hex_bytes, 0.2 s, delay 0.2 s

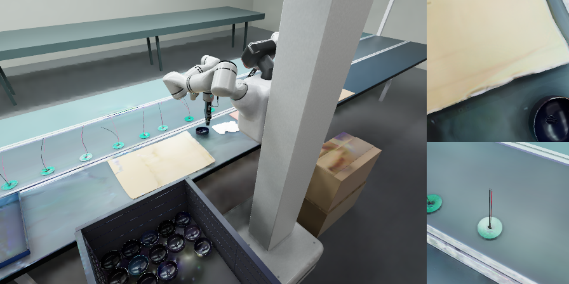R 188 601 1378, -46 87 20, 40 0 91, 13. L -32 689 1084, -5 100 -1, -23 0 97, 13. Camera 790, 0 60 80, 100 0 0

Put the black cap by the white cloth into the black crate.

800800800800800800CB47948508027FB8197E1CCA
